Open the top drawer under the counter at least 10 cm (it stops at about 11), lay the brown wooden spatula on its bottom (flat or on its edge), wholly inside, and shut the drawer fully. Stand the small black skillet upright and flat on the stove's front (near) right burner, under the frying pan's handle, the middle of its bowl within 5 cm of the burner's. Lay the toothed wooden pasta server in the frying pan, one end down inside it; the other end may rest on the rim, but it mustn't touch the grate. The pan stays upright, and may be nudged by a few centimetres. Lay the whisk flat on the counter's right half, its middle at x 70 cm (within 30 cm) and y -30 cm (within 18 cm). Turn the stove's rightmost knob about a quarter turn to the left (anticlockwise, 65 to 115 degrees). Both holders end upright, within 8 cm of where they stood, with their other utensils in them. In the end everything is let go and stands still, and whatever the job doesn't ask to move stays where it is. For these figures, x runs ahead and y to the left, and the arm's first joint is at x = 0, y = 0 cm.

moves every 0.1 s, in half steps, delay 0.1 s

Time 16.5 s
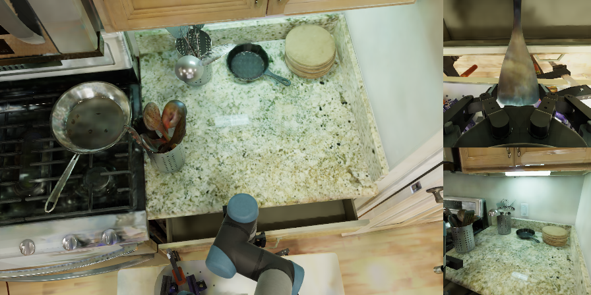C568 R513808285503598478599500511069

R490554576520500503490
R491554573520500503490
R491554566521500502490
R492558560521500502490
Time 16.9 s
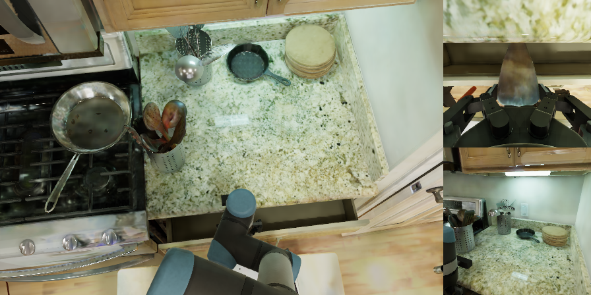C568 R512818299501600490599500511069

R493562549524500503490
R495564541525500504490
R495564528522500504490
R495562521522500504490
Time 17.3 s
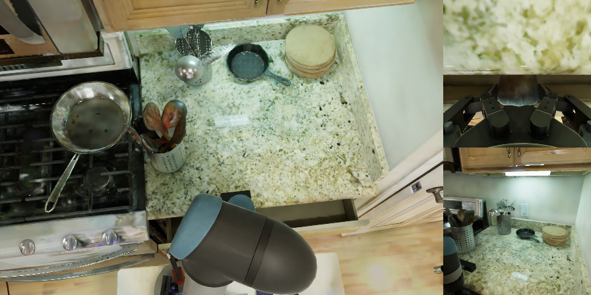C568 R511830308499600507599500511069

R498556514520500503490
R498552514520500503490
R498548514517500503490
R498548514517500503490
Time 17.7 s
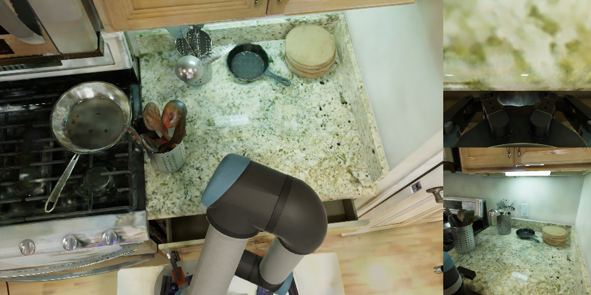C568 R510839311498598519599500511069

R499530508508500501490
R498514504
hold
hold
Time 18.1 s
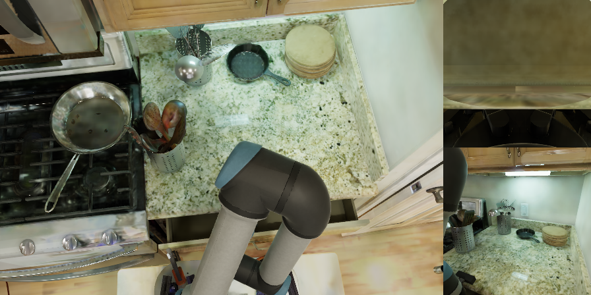C568 R510844312497597523599500511069

hold
hold
R501500502500500500515
R501500502500500500515
R500500500500500500515
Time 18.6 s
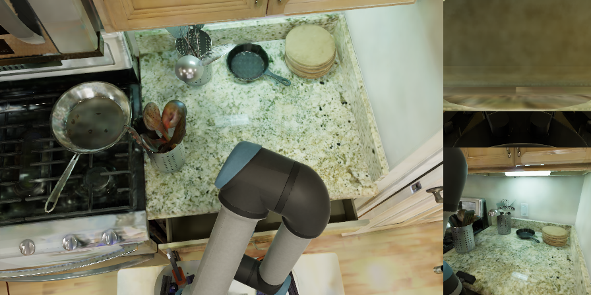C568 R510844312497597523599500511071

R500498500502500499512
R500488497
R501478494498500501500
R500458490
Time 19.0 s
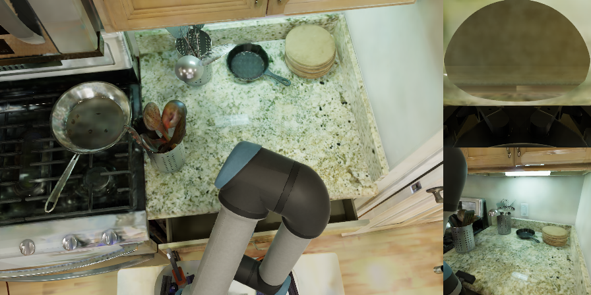C568 R510842312498597524599500511085

R502444489494500499500
R501432484492500499500
R503430483488500497500
R504424478482500498500
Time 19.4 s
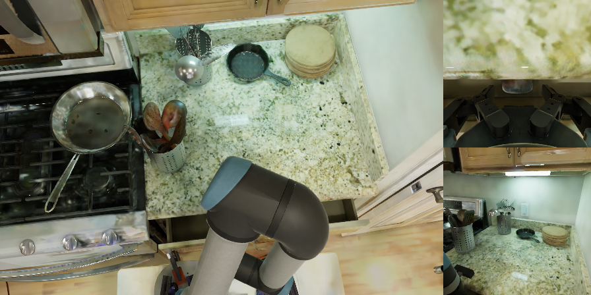C568 R510833310498598520599500511085

R504422475475500496500
R506426461468500496500
R507436448462500495500
R506462461475500496500
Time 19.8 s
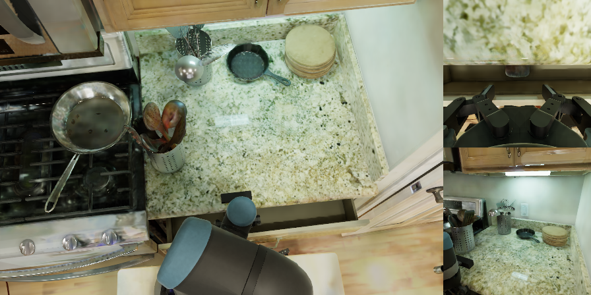C568 R511819303500600499599500511085

R502482486490500497500
hold
hold
hold
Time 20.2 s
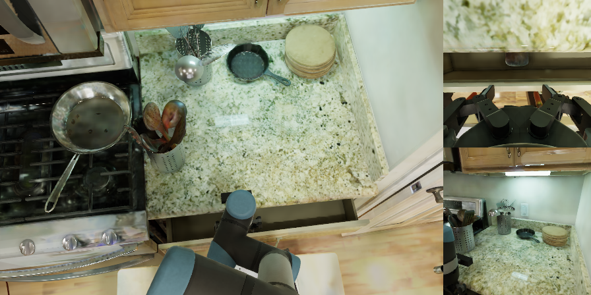C568 R512816301501600495599500511085

hold
R504502465496500501460
R508504433492500499460
R509512430492500499460
R507516451493500497460
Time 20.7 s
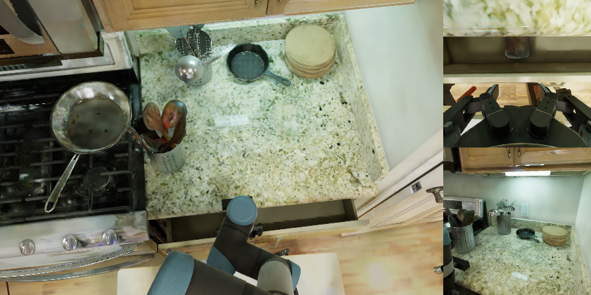C568 R512817294501600492599500511063

R504532478498500501460
R502542489501500502460
R499544506508500501469
R497536517513500501483
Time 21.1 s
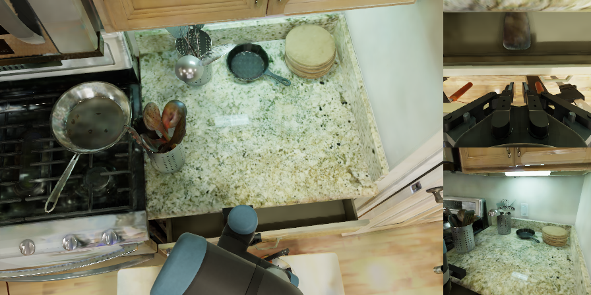C568 R513823290501600492599500511011

R496526532521500502495
R495524541528500505500
R500500500500500500500
R500500500500500500500
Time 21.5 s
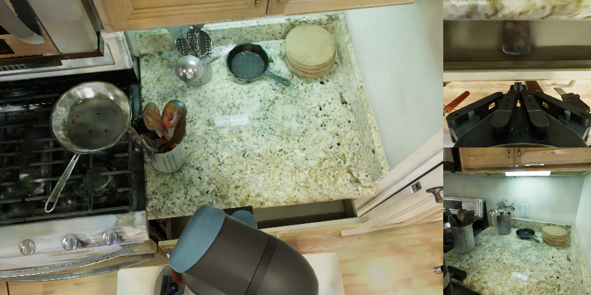C568 R512827294500600501599499512001

R505482477489500498499
R502492486494500499499
R501496494
hold
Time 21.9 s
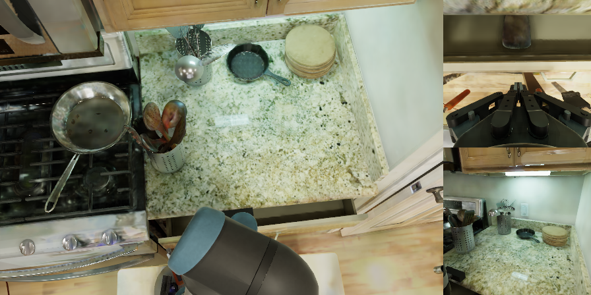C568 R513825291501600499599499512001

hold
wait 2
R500506507503500500499
R499512516507500503499
R498514518510500503499
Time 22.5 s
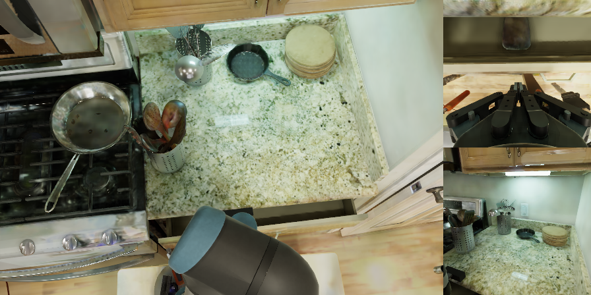C568 R513826292501600501599499512001

R497510517512500503499
R498508514511500502499
R498506514510500503499
R497508517508500501499
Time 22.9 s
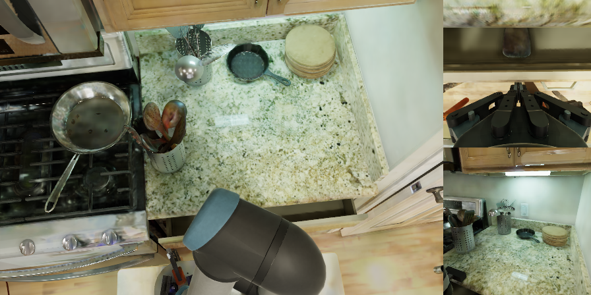C568 R512827296499600508599500512001

R497508520511500502499
R496512525516500501499
R495512531517500503499
R494518536520500503499
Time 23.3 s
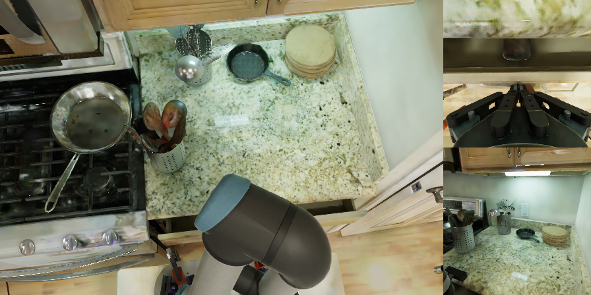C568 R512829300498599517599500512001

R495520541522500504499
R496524542524500503499
R496522542524500503499
R496522540521500502499
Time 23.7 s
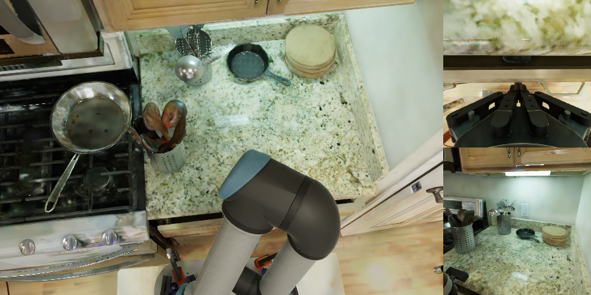C568 R511833308497595531599499512001

R495520538520502503499
R496518532517502503499
R497514527514500502499
R497510520508500501499
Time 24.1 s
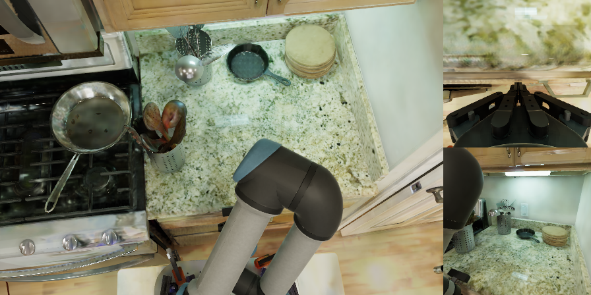C568 R510836314496591541599500511001

R498504518
R500502510
R501500504
hold
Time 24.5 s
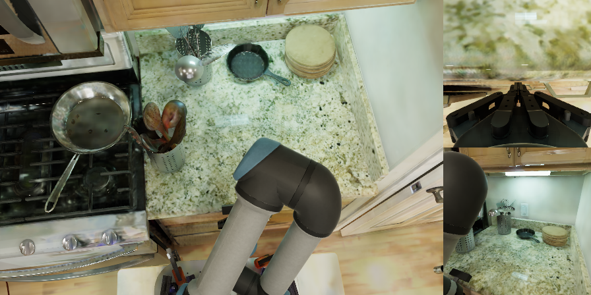C568 R510836316495590543599500511001

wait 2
R500502503
R498502504501500502499
R499502506
R498502504
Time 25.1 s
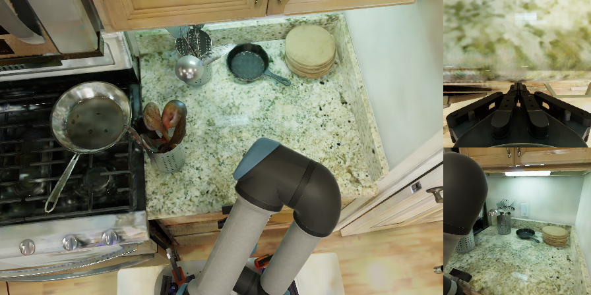C568 R510836317495590543599500511001

R499504506
R498502504
hold
R500500503
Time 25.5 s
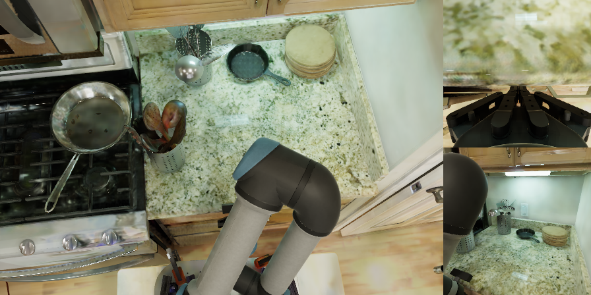C568 R510837317495590544599500511001

hold
R499500506
R499500506
R499500506
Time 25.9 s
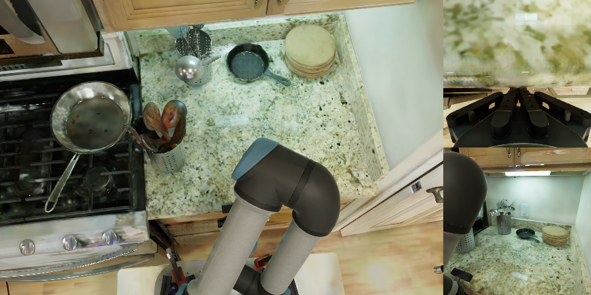C568 R509837318495590543599500511001

R500500500
hold
hold
hold
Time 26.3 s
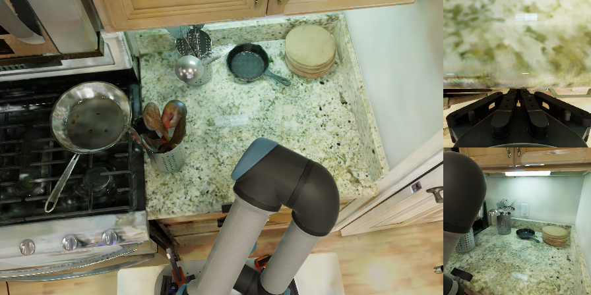C568 R509837318495590544599500511001

hold
R500494490496500501540
R503488480492500499540
R506470467483500497540
